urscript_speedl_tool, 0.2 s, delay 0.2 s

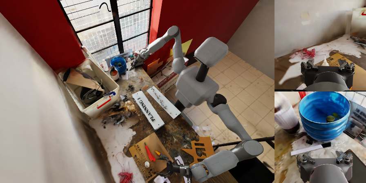R -89 1130 1037, -55 83 6, 16 3 99, 88. L 145 1044 -26, -90 42 11, 12 0 99, 88. Camera 1193, 0 86 52, 100 0 0

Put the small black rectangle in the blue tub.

speedl(in_tool([0.001, 0.000, -0.002, 0.00, 0.00, 0.00]), a=5) # right
rq_move(0) # right
speedl(in_tool([0.000, 0.000, 0.000, 0.00, 0.00, 0.00]), a=5) # left
rq_move(0) # left
